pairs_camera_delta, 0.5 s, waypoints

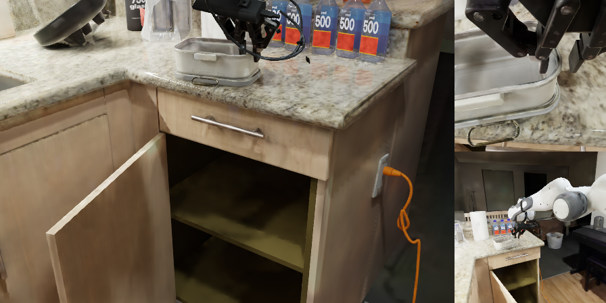R 49 -210 1028, 10 68 73, 87 30 -39, 30. Camera 328, 0 -90 -43

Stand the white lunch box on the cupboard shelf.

position x=+5 y=-1 z=+6 rotation rx=+0.8 ry=-0.4 rz=+0.1 grip=-1
